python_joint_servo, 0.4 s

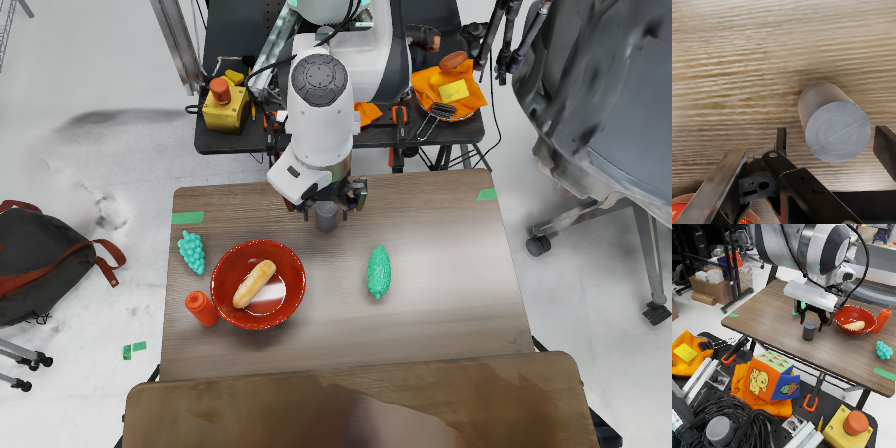R joints -3 27 1 -133 -4 160 2, 519 -5 51, 1 0 -100, 0 100 0, 65. Camera 949 9 862, -45 0 -89, 1 100 0
arm.servo_j([-0.048, 0.463, 0.024, -2.315, -0.067, 2.798, 0.036])
arm.gripper.move(0.065)

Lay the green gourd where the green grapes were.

arm.servo_j([0.013, 0.522, 0.031, -2.056, -0.059, 2.577, 0.137])
arm.gripper.move(0.082)
